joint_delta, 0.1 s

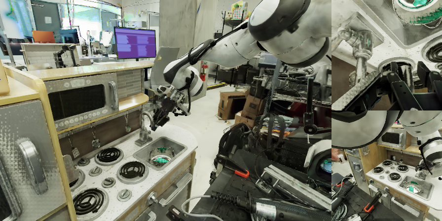R joints -41 74 28 -65 11 133 -97, 738 -176 127, 26 52 -82, -86 51 6, 31. Camera 191 367 529, 61 -70 -37, -75 -66 3

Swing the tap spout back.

R506516500524501504498501
